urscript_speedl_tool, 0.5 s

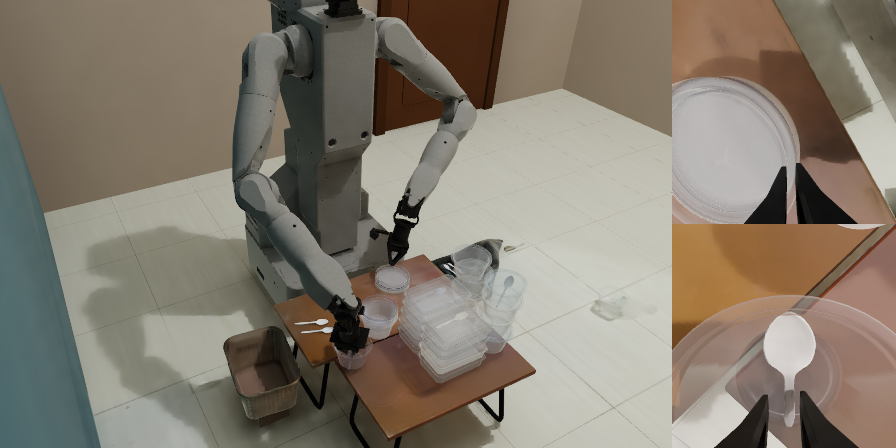R 44 1294 1229, 6 97 23, 96 1 -27, 19. L 198 1291 1650, -24 95 -20, 5 22 97, 6. Base. Camera 1338, 0 56 83, 100 0 0

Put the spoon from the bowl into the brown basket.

speedl(in_tool([0.003, 0.001, 0.028, 0.00, 0.01, 0.00]), a=5) # right
rq_move(199) # right
speedl(in_tool([0.023, -0.004, -0.011, -0.01, 0.02, 0.01]), a=5) # left
rq_move(204) # left
set_base([0.000, 0.000, 0.000])
